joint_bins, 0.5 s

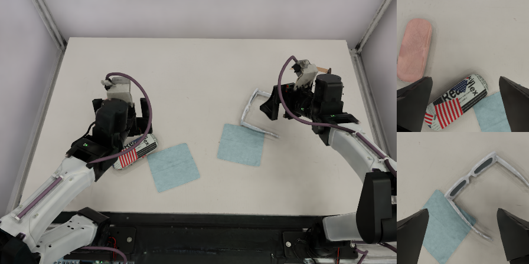R joints 5 79 47 -1 -27 4, 375 -189 146, 72 53 -46, 43 -85 -30, 85. L joints -25 55 39 -10 -22 -12, 306 225 169, 88 -1 -48, 2 -100 4, 85. Camera -176 17 938, 49 2 -87, 3 -100 -1

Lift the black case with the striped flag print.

135 143 160 81 117 164 255 153 131 134 108 186 166 255
